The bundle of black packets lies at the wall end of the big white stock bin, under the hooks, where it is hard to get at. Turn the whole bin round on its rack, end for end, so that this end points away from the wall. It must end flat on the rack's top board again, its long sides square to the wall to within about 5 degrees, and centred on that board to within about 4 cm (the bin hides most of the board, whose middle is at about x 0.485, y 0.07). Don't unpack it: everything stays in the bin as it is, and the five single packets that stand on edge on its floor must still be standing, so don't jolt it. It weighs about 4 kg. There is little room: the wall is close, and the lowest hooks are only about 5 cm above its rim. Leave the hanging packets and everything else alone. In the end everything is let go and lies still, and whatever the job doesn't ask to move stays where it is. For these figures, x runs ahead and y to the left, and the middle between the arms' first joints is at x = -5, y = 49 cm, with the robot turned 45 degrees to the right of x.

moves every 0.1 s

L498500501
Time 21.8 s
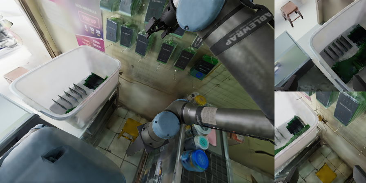C553 R532563381479588543592502540087 L364565313479588543592502539087

L492501505498502500500
L483503512497505500500
L473506520495508500500
L465511528494510499500
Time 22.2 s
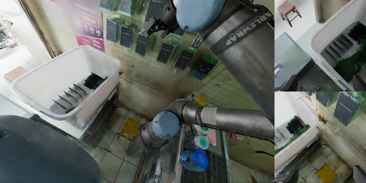C553 R532563381479588543592502540087 L357566318482590541594503533087

L459517536492512499500
L454525544491514499500
L452535551490516500500
L452546559489517500500
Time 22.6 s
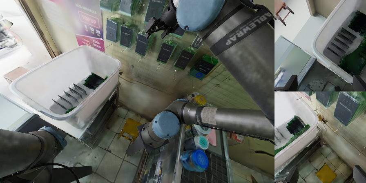C553 R532563381479588543592502540087 L340576334490594532599505515087

L455557565489518500500
L459567569489518500500
L465577571489519500500
L474585572489519500500
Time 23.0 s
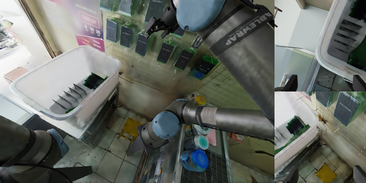C553 R532563381479588543592502540087 L326601359496598520599506491087

L482591570489519499500
L490595565490518500500
L497594558490517500500
L503589549491515500500
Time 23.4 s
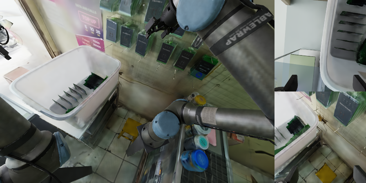C553 R532563381479588543592502540087 L323635382500600508595503468087

L506580541492514500500
L508569532494511500500
L508553523496509500500
L506533514497505500500
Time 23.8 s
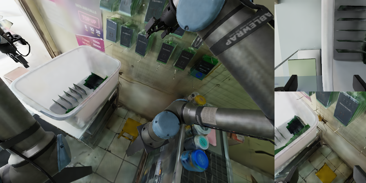C553 R532563381479588543592502540087 L325658393500600501590500455087

L503514506
L501503502
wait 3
R497503503499501500500
R488510511497504501500
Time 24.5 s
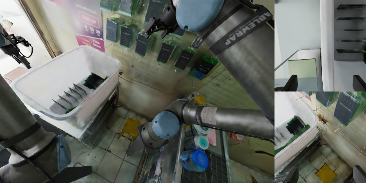C553 R532564381480588543592502539087 L326660394500600500589500454087

R475521522494508502500
R463535532490512502500
R454549539488515502500
R447562544486518502500
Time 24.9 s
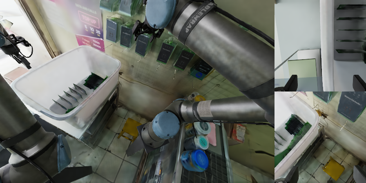C553 R519578393484592534597508523087 L326661394500600500589500454087

R444574545485521502500
R444588542484523501500
R447597538484524500500
R452603531485525499500
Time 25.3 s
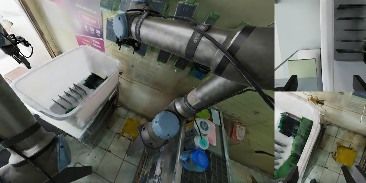C553 R499611408491598519599511492087 L326661394500600500589500454087

R460605524486524498500
R467602516488523497500
R475594509489520497500
R481580504491517497500
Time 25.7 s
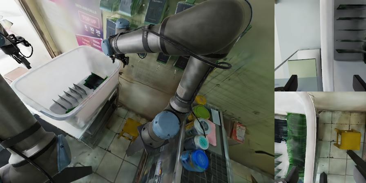C553 R488648413498600505593504463087 L326661394500600500589500454087

R487561501493513498500
R492538501496508498500
R496516501499504499500
R498503501
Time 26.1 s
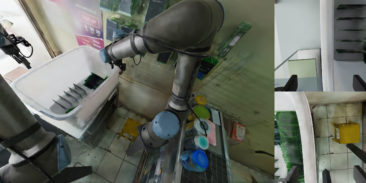C553 R486661413501600500589500454087 L326661394500600500589500454087

R498499501
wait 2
R497505501 L501505499
R494510502 L502510499
R492514503 L502514498
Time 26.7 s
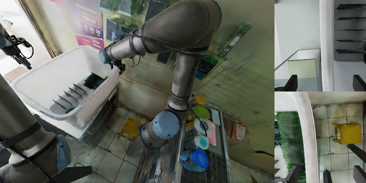C553 R484663414500600500589500454087 L326663394500600500589500454087

R491514504 L502515497
R490514504 L502515496
R490514504 L502514497
R491513504 L502513497
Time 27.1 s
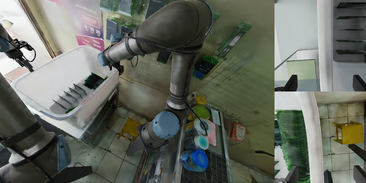C553 R481668415501600500589500454087 L327667393500600500589500454087

R494508503 L502509498
R496508502 L501509498
R497509502 L501509499
R497512502 L501511499
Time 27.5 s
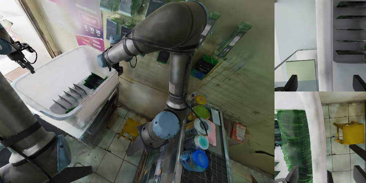C553 R480672415500600500589500454087 L327671393500600500589500454087

R498511501 L500510499
R498510501 L500509499
R499509500 L500508499
R499509500 L501507499
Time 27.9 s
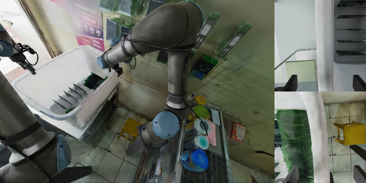C553 R479675416500600501589500454087 L327674393500600500589500454087

R499508500 L500506499
R500508499 L501506499
R500507499 L500506499
R500507499 L500505499
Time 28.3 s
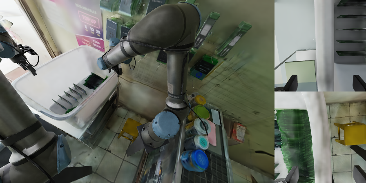C553 R479677416500600501589500454087 L327675393500600500589500454087

R500507499 L500504499
R500506499 L500504499
R500505499 L501504499
R500505499 L500504499
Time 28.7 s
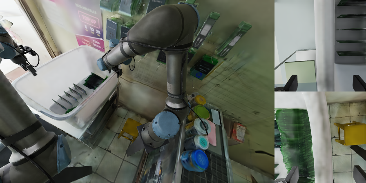C553 R479678416500600501589500454087 L327676393500600500589500454087

R501505499 L500504499
R501505499 L500504499
R501505499 L500503499
R501505499 L500503499
